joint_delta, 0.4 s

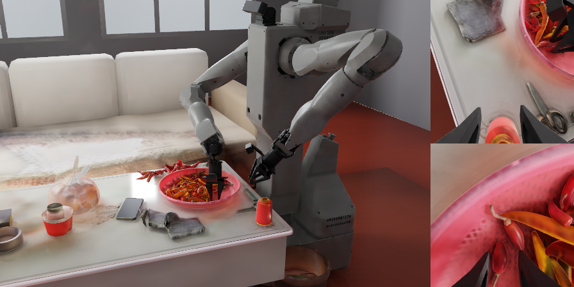R joints -54 -18 100 96 -88 -45 -33, 389 181 27, 13 36 -92, 87 -49 -7, 28. L joints 6 109 -62 -135 77 -3 -15, 309 368 183, 57 -28 -77, -42 -91 1, 37. Camera 969 1758 886, -32 -88 -34, -94 34 0

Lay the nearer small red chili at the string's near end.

R502502504497502500502499 L500500500500500500500501
